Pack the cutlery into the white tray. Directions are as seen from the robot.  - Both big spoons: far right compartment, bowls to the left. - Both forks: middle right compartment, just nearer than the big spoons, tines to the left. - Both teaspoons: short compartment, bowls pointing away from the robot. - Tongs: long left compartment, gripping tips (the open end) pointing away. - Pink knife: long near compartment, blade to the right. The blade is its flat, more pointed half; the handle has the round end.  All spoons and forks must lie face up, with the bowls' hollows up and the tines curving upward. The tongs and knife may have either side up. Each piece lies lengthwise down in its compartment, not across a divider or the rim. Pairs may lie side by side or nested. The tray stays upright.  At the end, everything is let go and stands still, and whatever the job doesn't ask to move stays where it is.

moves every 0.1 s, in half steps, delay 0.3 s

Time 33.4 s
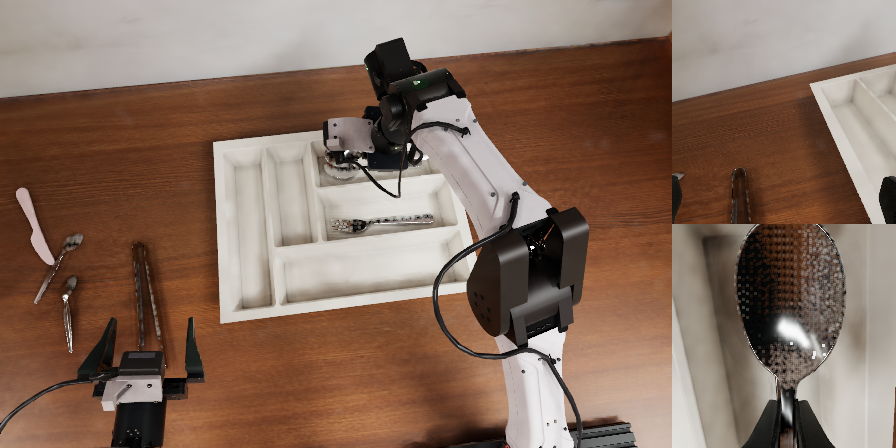C570 R519671342480596520498479598009 L441648269494512599598521504094

R501462520512498503492
R501464520510500503492
R501464518510502503492
R501470514508502503492
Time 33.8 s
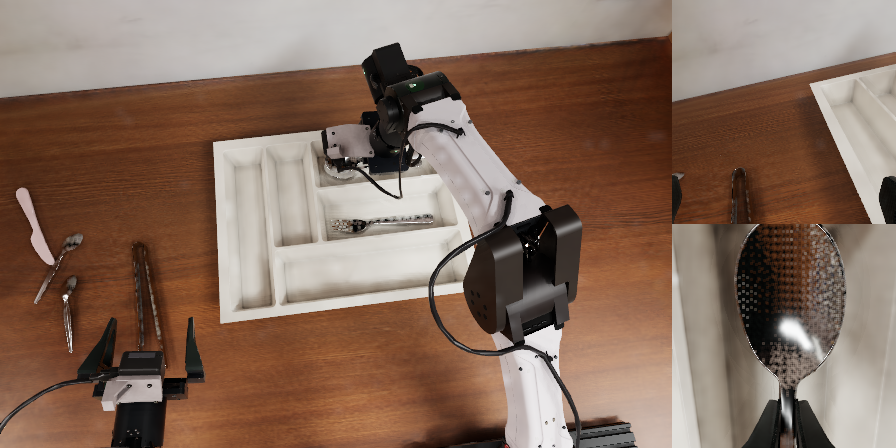C570 R519673342481597518489479597009 L441648269494512599598521504094

R504484504
R502484504
R500484502
R500484502
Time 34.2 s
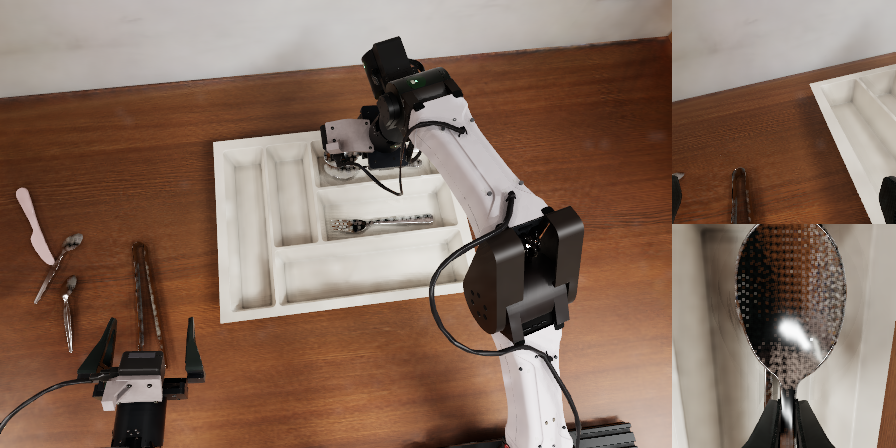C570 R518671344481596521488476596009 L441648269494512599598521504094

R500484502
R500486502
R500486502
R500486502
R498488502
R500492502
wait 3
R500506502
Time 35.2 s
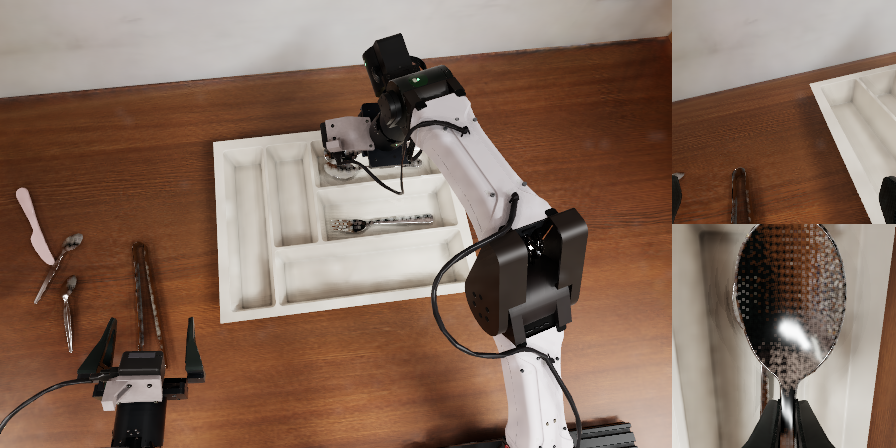C570 R518669344480595522488475596009 L441648269494512599598521504094

R498510504500498498492
R498528506
R499544510500496498492
R501566508
R502586500492496495492
R505600490486498495492
R507610482482498493492
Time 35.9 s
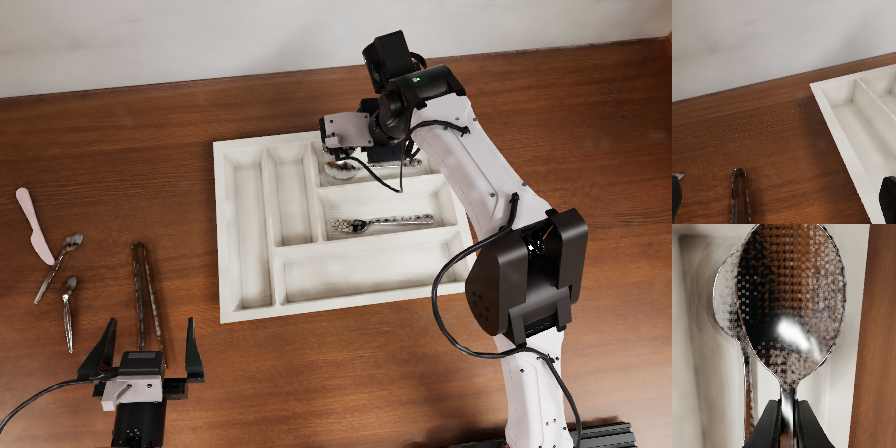C570 R517668347479594527489470595009 L441648269494512599598521504094

R510606479480498493492
R510596477480498493492
R510584479482498493492
R510580479482498493492
